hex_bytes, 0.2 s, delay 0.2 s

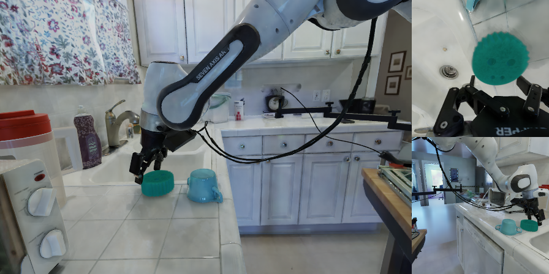R -190 269 578, -26 96 12, -36 2 -93, 88. Camera 305, -1 25 97, 100 4 0

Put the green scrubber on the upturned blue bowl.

8408007EC800800800000
